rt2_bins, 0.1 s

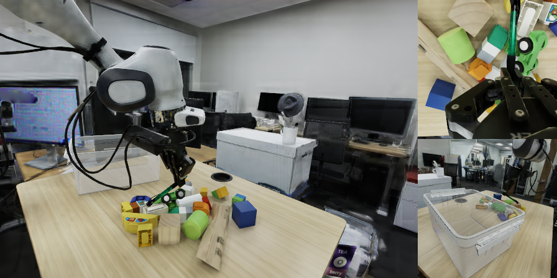R 527 -237 115, 21 0 -98, 12 99 2, 12. Camera 147 -606 371, 79 57 -24, 60 -80 5

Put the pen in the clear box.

0 129 146 140 132 132 126 255
